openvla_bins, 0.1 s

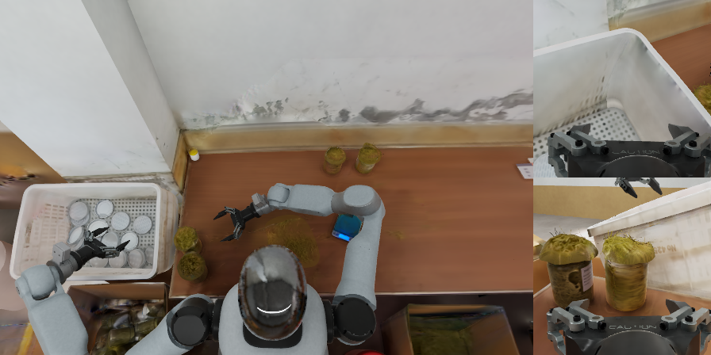R -202 215 1259, -87 47 14, -35 -80 49, 100. L -544 209 1146, 40 -32 86, 86 44 -24, 101. Camera 1273, -2 -52 -85

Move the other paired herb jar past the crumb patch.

128 128 128 128 128 128 254 128 128 128 128 128 128 255
